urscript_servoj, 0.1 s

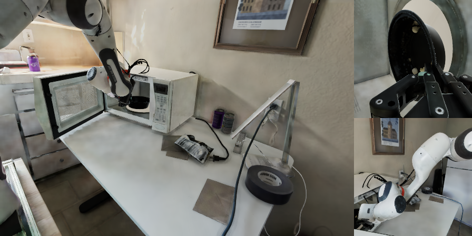R joints 20 46 13 -92 -132 160 41, 677 422 122, 77 25 -58, -55 -19 -81, 9. Camera 75 -511 461, 70 61 -37, 68 -73 8
servoj([0.3445, 0.8053, 0.2322, -1.6089, -2.3090, 2.7916, 0.7073])
rq_move(229)

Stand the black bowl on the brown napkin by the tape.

servoj([0.3443, 0.8161, 0.2348, -1.5995, -2.3129, 2.7800, 0.7170])
rq_move(255)
